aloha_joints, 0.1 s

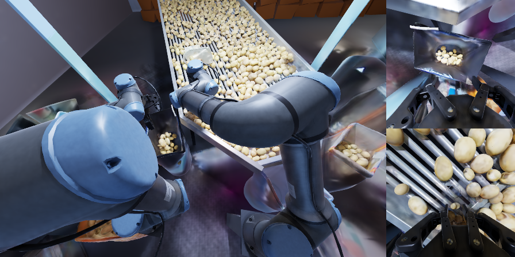R joints -51 -131 -79 -59 90 67, 637 108 32, 1 0 -100, -47 -88 -1, 40. L joints -60 -93 -124 -52 90 85, 441 355 93, -1 0 -100, -82 -57 1, 87. Camera 68 0 755, 48 13 -87, 15 -99 -7
[-1.052, -1.630, -2.171, -0.912, 1.571, 1.480, 1.00, -0.883, -2.291, -1.387, -1.025, 1.572, 1.162, 0.46]

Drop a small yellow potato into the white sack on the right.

[-1.052, -1.630, -2.172, -0.912, 1.571, 1.480, 1.00, -0.884, -2.307, -1.395, -1.005, 1.572, 1.162, 0.45]
